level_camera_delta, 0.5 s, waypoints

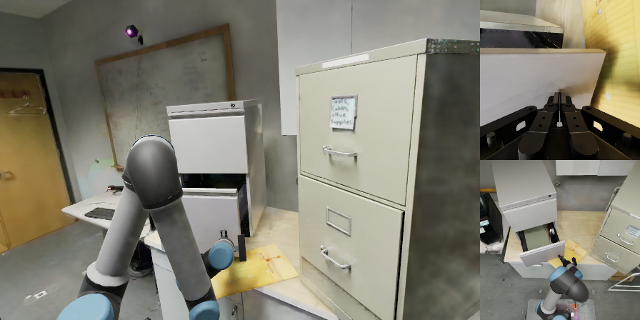R -103 575 943, -4 41 91, 2 91 -41, 1. Camera 690, -2 23 97, 100 8 0

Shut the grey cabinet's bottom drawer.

R512501541496505500499
